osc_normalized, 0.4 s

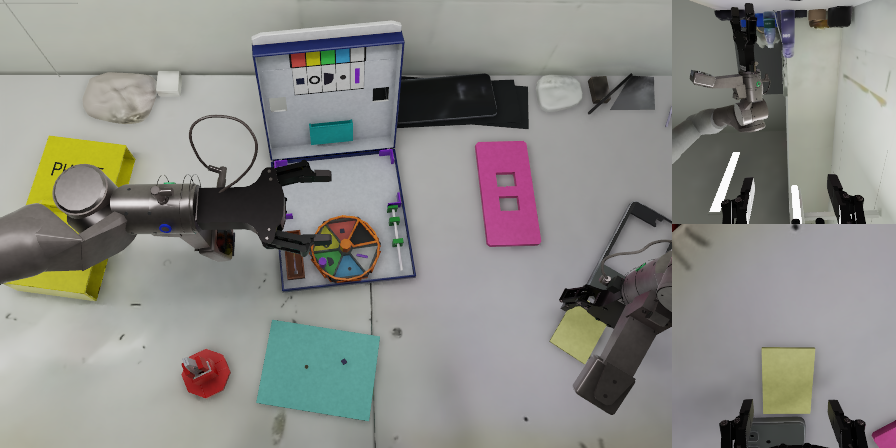R 305 -357 49, 1 0 -100, 57 82 1, 70. L 399 12 228, 0 -100 3, 100 0 0, 69. Camera 149 -1 863, 34 -1 -94, 0 -100 1

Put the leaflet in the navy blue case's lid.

[0.000, 0.005, -0.125, -0.001, 0.004, 0.001, -0.99, 0.000, 0.000, 0.000, 0.000, 0.000, 0.000, -1.00]
